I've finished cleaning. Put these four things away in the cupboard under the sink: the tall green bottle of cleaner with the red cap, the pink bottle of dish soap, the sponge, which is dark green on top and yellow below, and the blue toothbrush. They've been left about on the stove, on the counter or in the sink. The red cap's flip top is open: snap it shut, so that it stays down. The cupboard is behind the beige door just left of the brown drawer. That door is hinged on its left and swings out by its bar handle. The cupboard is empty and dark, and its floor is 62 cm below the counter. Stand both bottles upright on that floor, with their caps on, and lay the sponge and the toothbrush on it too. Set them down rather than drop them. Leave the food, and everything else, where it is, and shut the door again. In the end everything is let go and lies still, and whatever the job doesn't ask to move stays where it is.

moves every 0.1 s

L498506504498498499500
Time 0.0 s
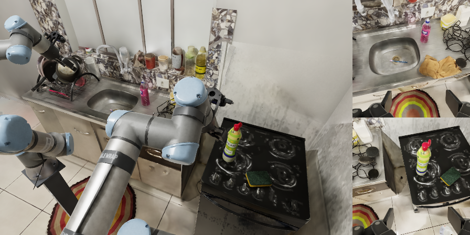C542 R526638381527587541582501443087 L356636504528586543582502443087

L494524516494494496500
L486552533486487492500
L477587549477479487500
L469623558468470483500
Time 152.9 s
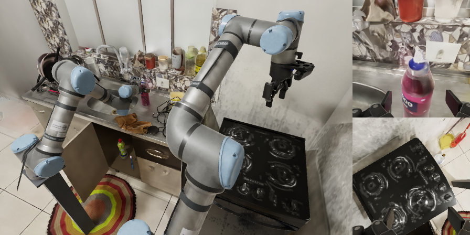C542 R595627411510598486420500441087 L435717577520550584597500477087

L502503509
L502503509
L501503508
L501503507
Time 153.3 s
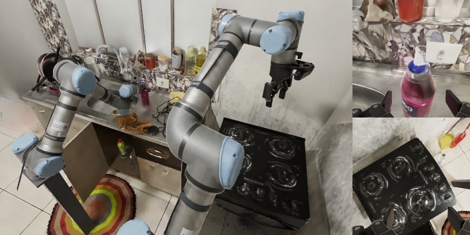C542 R595627411510598486420500441087 L436717579520550584597500477087

L501502507
L501502506
L501502506
L501502505
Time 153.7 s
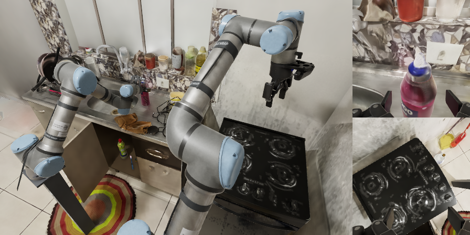C542 R595627411510598486420500441087 L436718580520550584597500477087

L500502505
L500501504
L500501504
L500501504
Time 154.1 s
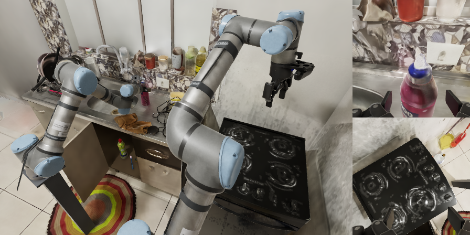C542 R595627411510598486420500441087 L436718581520550584597500477087

L501501504
L501501504
L501502504
L500501504
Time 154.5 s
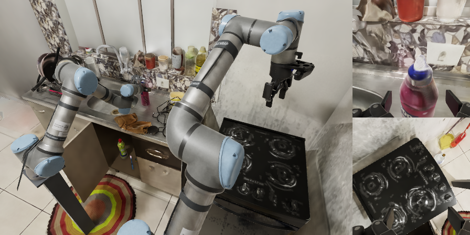C542 R595627411510598486420500441087 L436718582520550584597500477087

L500501504
L500501503
L500501503500500500460
L500501502500500500460
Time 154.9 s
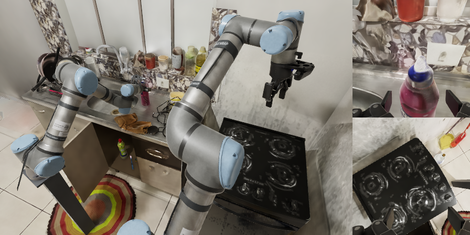C542 R595627411510598486420500441087 L437718583520550584597500477087

L500501501500500500460
hold
L500501501500500500460
L500500501500500500460
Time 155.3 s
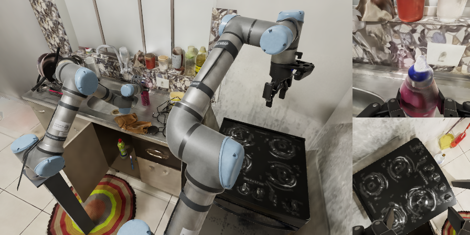C542 R595627411510598486420500441087 L437718583520550584597500477054

L500501500500500500460
L499501500500500500460
L499501500500500500460
L499491498500500500460
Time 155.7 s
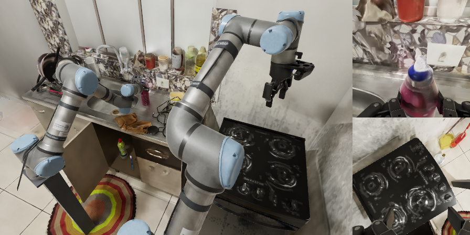C542 R595627411510598486420500441087 L437718583520550584597500477053

L498481496
L495463486
L492446476500499500490
L489437465
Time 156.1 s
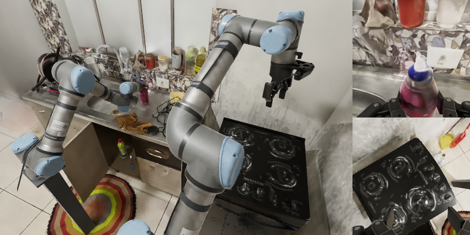C542 R595627411510598486420500441087 L435712581519550584597501477053

L487433456500498499490
L484434449
L483435444
L481437440500498500490
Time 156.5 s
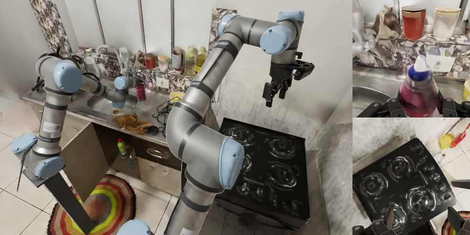C542 R595627411510598486420500441087 L432697570518550584598500479053

L480439438
L480441436500497500490
L479443435
L479445434
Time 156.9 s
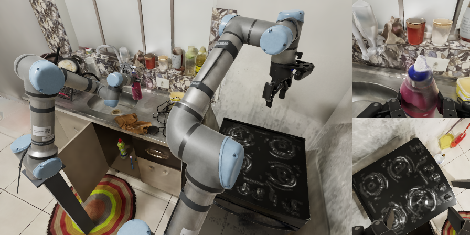C542 R595627411510598486420500441087 L427683555517551585598500481053

L478446433501498500490
L483459449
L488472464
L493483479
